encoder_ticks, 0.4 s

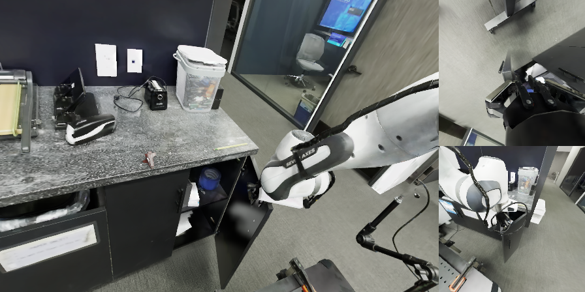R joints -18 37 6 -119 -10 163 18, 593 -113 -60, 12 -1 -99, 39 92 4, 28. Camera 194 363 572, 69 -43 -59, -36 -90 23
1842,2473,2116,693,1937,3906,2257,28

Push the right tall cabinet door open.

1734,2461,2128,707,1930,3861,2131,28
